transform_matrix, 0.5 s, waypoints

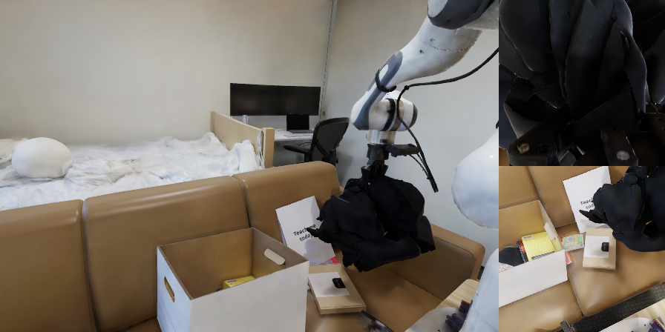R 453 -382 433, -1 4 -100, 1 100 4, 22. Camera -10 466 747, 81 -53 -27, -54 -84 3
matrix: -1.000 0.009 -0.014 0.453 0.008 0.999 0.036 -0.382 0.014 0.036 -0.999 0.433; gripper: 0.022

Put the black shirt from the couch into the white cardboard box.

matrix: -1.000 0.021 0.000 0.467 0.021 1.000 -0.001 -0.360 0.000 -0.001 -1.000 0.588; gripper: 0.000
